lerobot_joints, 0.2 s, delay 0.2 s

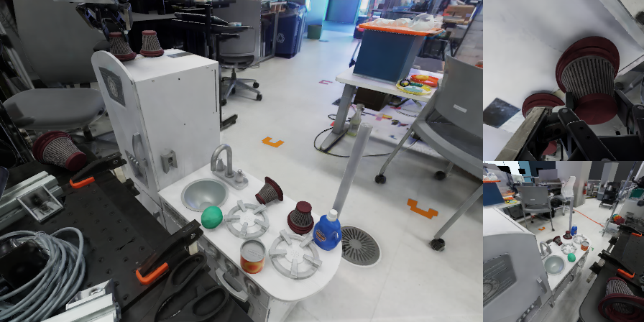R joints 75 37 -35 -104 43 153 -32, 549 496 453, 27 28 -92, -72 70 0, 47. Camera 232 -334 595, 59 56 -59, 70 -71 3
{"j1.pos": 74.6, "j2.pos": 36.7, "j3.pos": -35.0, "j4.pos": -103.8, "j5.pos": 43.2, "j6.pos": 152.7, "j7.pos": -32.1, "grip.pos": 54}

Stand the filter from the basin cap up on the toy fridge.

{"j1.pos": 74.9, "j2.pos": 36.8, "j3.pos": -35.6, "j4.pos": -103.8, "j5.pos": 42.9, "j6.pos": 152.4, "j7.pos": -32.1, "grip.pos": 8}
